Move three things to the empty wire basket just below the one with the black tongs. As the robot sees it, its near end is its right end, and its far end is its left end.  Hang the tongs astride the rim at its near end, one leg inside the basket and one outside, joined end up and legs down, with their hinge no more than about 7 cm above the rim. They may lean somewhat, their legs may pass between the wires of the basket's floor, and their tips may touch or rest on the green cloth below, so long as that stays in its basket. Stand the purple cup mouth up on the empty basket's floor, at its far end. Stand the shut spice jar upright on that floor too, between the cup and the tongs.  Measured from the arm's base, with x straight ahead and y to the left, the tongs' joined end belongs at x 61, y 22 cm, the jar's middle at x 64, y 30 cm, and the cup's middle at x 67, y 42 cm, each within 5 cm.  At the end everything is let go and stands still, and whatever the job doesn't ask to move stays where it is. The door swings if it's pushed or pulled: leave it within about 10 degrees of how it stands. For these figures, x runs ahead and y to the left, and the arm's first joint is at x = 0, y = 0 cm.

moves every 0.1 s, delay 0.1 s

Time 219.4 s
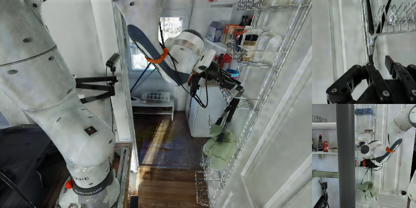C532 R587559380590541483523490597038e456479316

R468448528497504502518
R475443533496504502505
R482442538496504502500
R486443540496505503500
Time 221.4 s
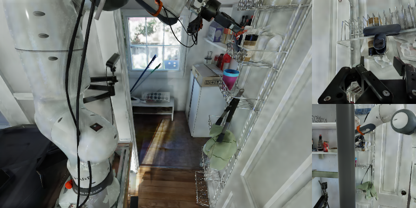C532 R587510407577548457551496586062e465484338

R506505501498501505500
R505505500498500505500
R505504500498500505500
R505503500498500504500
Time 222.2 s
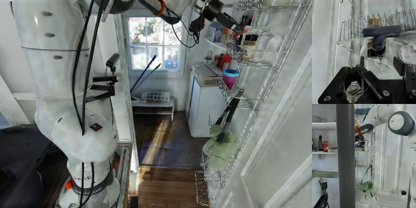C532 R589511407574550456551500586062e467485341

hold
R498500499
R498500499
R498500499
R498500499
R498500499
R498500499
R506504494502499502500
R513507489505498504500
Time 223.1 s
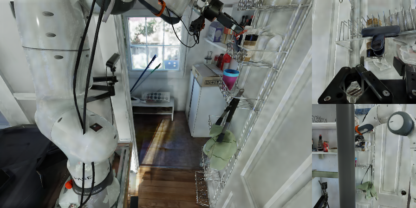C532 R589511407574551455551501586062e468485341

R519510486505497506500
R523511485505496506500
R521510486504496506500
R518510489504496505500
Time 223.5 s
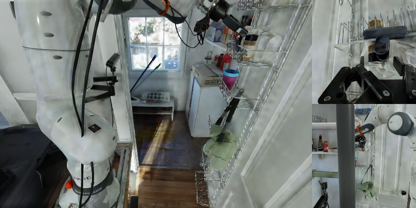C532 R594515403571557458551501586062e469485340

R516510492504496505500
R516511493503496504500
R512508496502497503500
R508506499502497501500
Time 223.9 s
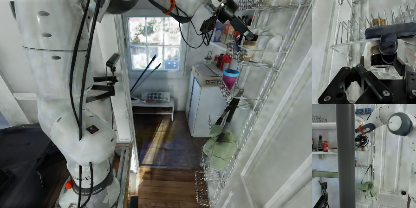C532 R598517400568562461549501587062e470485339

R505505502
R503504504
R503504503
R503503502
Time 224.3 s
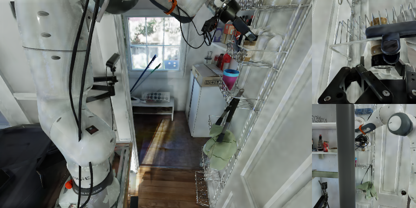C532 R599518399568563462549501587062e471485339

R503503501500499500460
R502502499500499500460
R501501499500499500460
R500500500500500500460
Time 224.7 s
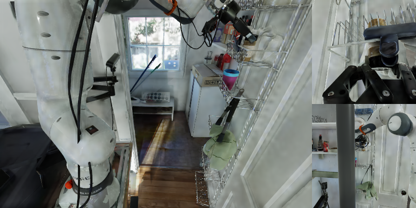C532 R600519400568563463547500588045e471485338

R500500500500500500460
R499500500500500500460
R499500500500500500460
hold
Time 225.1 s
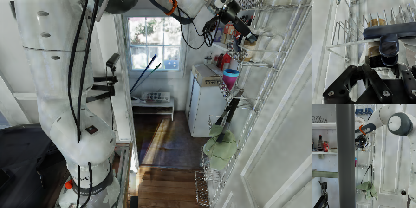C532 R600519400568563463547500588044e470485338

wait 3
R497495498498499496490
R495489496496498492490
R493484494493497488490
R490479492492497485490
R487475492492498483490
R485472492492498482490
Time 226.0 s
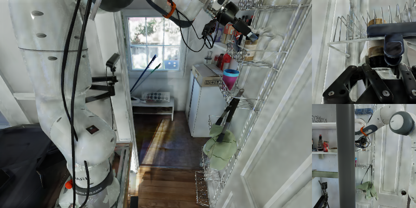C532 R600517399574555461545503589044e468484336

R483470492492497482490
R481470492492497482490
R480470492493498482490
R479470491493498482490
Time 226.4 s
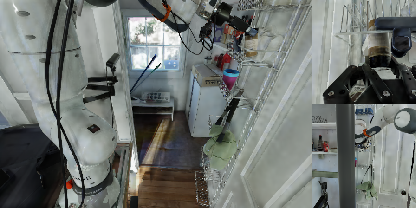C532 R596512397582541460542504591044e464482332

R478471491493499482490
R477471491492500481490
R476472492493501481490
R476473494493501480490
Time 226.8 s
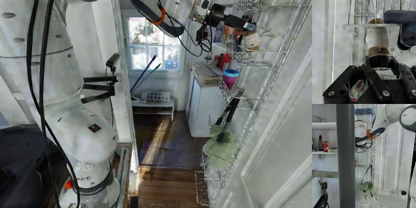C532 R592507396588526460540506591044e460481328

R475473495494501480490
R474473495494501479490
R470469495498501484490
R467466496502501489490
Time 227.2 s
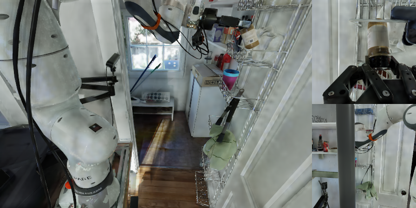C532 R587505395590510458542507591044e458480326

R461462500505500494490
R456461503506499496490
R450471506505498497490
R446480507503498498490
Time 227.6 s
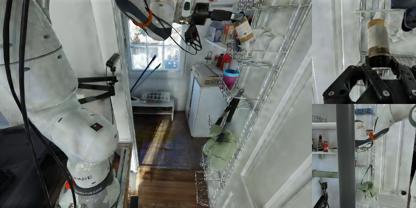C532 R578498396591508459541502591044e454479322

R454486505
R468503505500499498490
R482518505500499498490
R491529505500499498490
